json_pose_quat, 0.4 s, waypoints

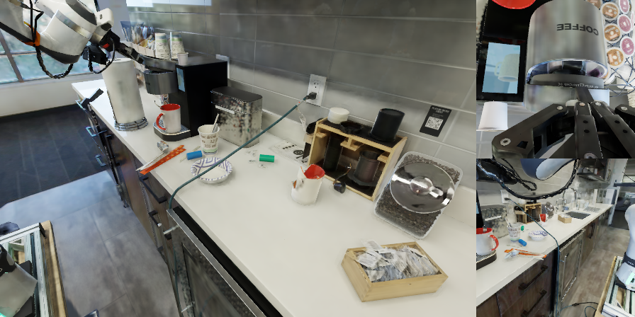R 582 485 347, 77 18 -61, -22 98 1, 0. Camera 248 -580 519, 54 66 -53, 78 -63 2
{"arm": {"position": [0.582, 0.485, 0.347], "rotation": [0.437, -0.094, 0.893, 0.054], "gripper": 0.000}}

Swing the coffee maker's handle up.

{"arm": {"position": [0.626, 0.489, 0.391], "rotation": [0.443, -0.102, 0.889, 0.049]}}
